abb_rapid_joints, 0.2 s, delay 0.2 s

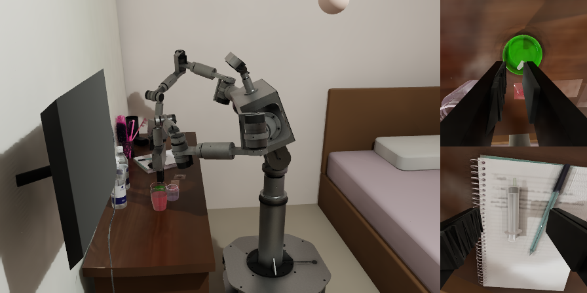R joints 41 31 -29 -94 99 61 24, 609 -343 95, 12 8 -99, 53 -85 0, 71. L joints -20 97 -12 -49 -80 88 -72, 577 -21 61, 0 -1 -100, -11 -99 1, 18. Base. Camera 495 1690 848, -11 -93 -34, -99 12 0
T_ROB_R: MoveAbsJ [40.7,30.7,-29.2,-93.6,98.7,60.7,23.8], vmax, fine, tool0;
T_ROB_R: g_MoveTo 70.8;
T_ROB_L: MoveAbsJ [-19.6,96.7,-12.1,-48.8,-80.1,88.3,-72.5], vmax, fine, tool0;
T_ROB_L: g_MoveTo 18.0;
Set_base [0.0,0.0,0.0];

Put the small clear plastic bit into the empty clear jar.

T_ROB_R: g_MoveTo 72.0;
T_ROB_L: MoveAbsJ [-19.2,98.4,-11.3,-45.1,-80.1,86.9,-70.6], vmax, fine, tool0;
T_ROB_L: g_MoveTo 18.2;
